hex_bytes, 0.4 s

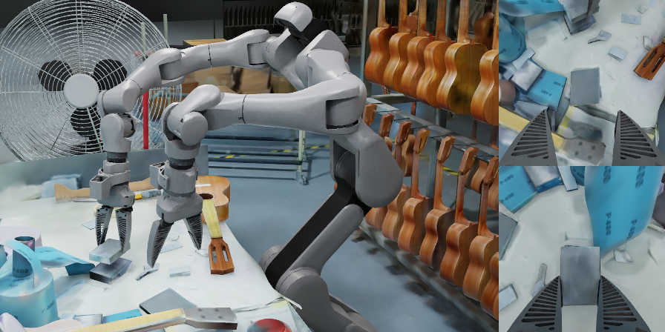R -383 775 1478, -8 98 -19, -93 -1 36, 66. L -174 666 1227, -11 98 13, 76 0 65, 118. Base. Camera 853, 0 34 94, 100 0 0

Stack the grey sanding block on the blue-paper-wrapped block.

7EC7AB8928067EC889CAD800800800800800800035800800800
